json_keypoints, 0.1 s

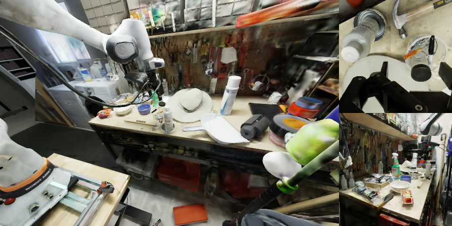R 464 -370 193, 13 -5 -99, 42 91 0, 78. Camera -24 -616 449, 78 27 -57, 28 -96 -8
{"arm": {"points": [448.5, -363.9, 312.2, 443.1, -414.8, 193.1, 484.4, -325.9, 193.6]}}

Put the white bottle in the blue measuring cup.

{"arm": {"points": [434.5, -409.8, 317.0, 420.1, -459.5, 197.4, 463.0, -367.3, 197.1]}}
